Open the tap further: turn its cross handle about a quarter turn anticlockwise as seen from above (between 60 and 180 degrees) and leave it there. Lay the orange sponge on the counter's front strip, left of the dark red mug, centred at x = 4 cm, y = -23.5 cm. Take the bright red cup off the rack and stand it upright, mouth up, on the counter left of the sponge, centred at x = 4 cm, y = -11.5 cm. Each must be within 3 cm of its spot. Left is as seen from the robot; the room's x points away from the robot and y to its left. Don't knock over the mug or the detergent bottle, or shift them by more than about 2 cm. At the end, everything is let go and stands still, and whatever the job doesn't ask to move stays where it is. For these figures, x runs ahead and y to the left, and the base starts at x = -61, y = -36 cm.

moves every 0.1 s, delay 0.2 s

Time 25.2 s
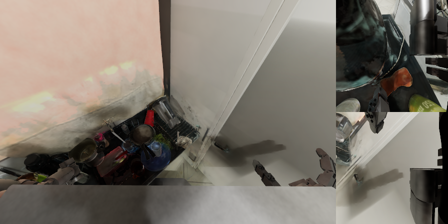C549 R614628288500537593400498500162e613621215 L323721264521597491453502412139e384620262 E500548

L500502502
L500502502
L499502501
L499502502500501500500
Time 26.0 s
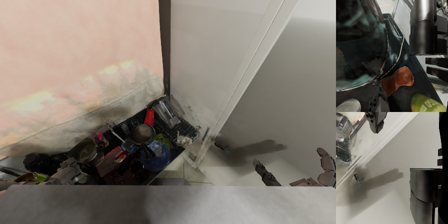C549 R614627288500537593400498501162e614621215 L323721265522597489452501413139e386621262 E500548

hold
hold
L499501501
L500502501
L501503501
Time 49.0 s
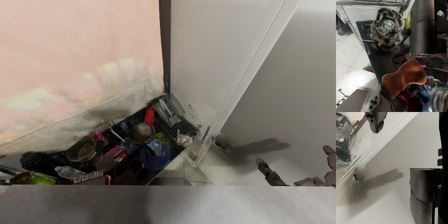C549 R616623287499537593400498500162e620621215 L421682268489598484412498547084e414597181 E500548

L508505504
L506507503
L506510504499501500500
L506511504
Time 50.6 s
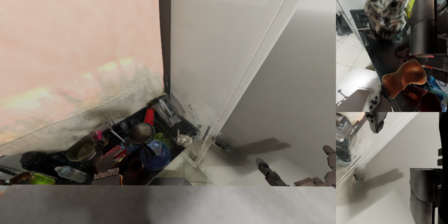C549 R616623287499537593400498500162e620621215 L428700272488597480414500551084e418610194 E500548

L499514501
L500513501
L500513501
L500514500
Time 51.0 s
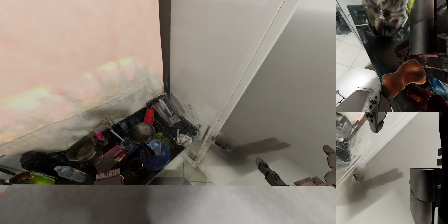C549 R616623287499537593400498500162e620621215 L429705272488597480414500551084e418613198 E500548

L500510500
L500511500
L500513501
L500514500
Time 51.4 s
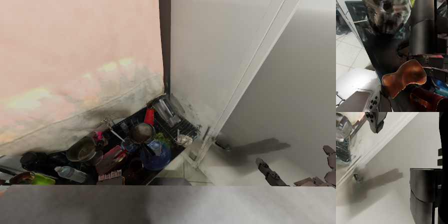C549 R616623287499537593400498500162e620621215 L429710272488597480414500551084e420615203 E500548

L500513501
L500514500
L500515500
L500514501
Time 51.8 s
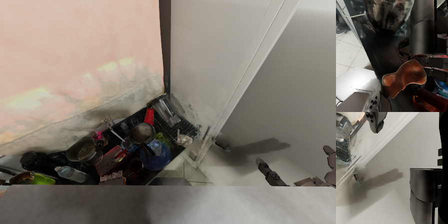C549 R616623287499537593400498500162e620621215 L429716272488597480414500551084e423618212 E500548

L500514501
L501510502
R500502500 L501512501
L500514500
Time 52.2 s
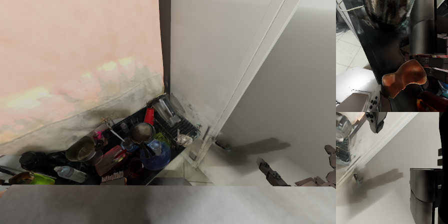C549 R613621288499537593400499500162e619620216 L426719273488597480414500551084e424619223 E500548

L500511500
R500498500 L500505500
R500495500
R500495500 L500500500500500500524
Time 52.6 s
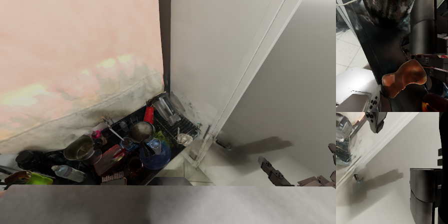C549 R614617287500537593400498501162e620619215 L427718274488597479415500552084e424617224 E500548

R500497500 L500501500500500500524
L500501500500500500508
hold
hold
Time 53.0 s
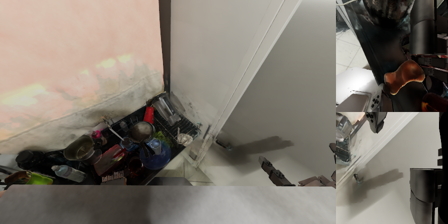C549 R614616287500537593400498501162e620618215 L427718274488597479415500552106e425617224 E500548

hold
L500500500500500500522
L500500500500500500522
L500500500500500500507
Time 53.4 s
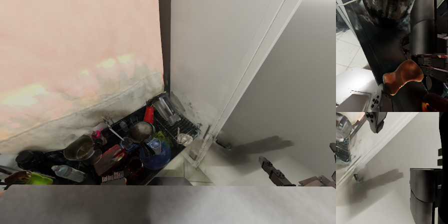C549 R614616287500537593400498501162e620618215 L427718274488597479415500552120e425617224 E500548

L500498500
L500488500
L500479500e466496451
L499467501e467492456
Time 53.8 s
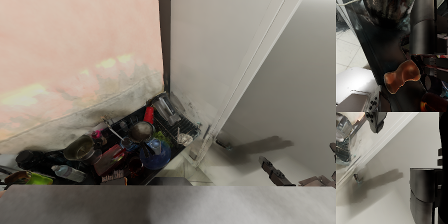C549 R614616286500537593400498501162e620618215 L427716274488597479414500552128e421616218 E500548

L498465500
L496459500
L495453502
L494449502
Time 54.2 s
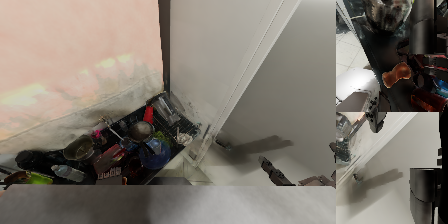C549 R614616287500537593400498501162e620618215 L426701274487597480414500552128e411612200 E500548

L493447504
L493447503e482481478
L492447503e482483482
L493447504
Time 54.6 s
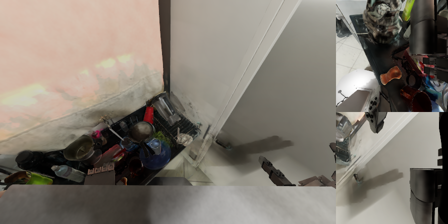C549 R614616287500537593400498501162e620618215 L423679275487597479414500552128e405603188 E500548

L493447504
L495470501
L499494500
hold
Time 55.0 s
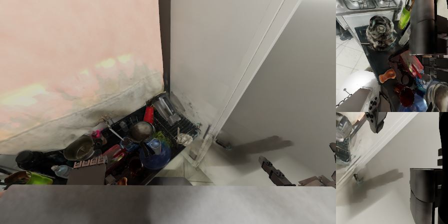C549 R614616287500537593400498501162e620618215 L420660277488597480414500551128e401596182 E500548

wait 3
B501501506
B502502511
B502503515
B503504519
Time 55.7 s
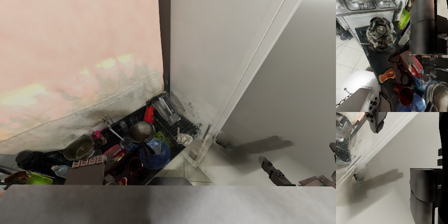C549 R614616287500537593400498500162e620618216 L420660276488597479414500551128e401596181 E500548

B503504521
B503505522
B502505522
B502506522
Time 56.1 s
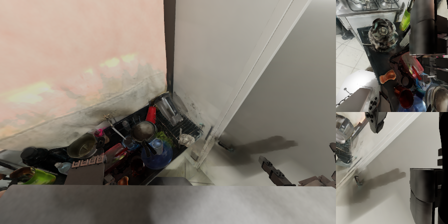C549 R613616288499537593400498500162e620618216 L420660276488597479414500551128e401596181 E500548

B502506522
B502506522
B502505522
B502505522
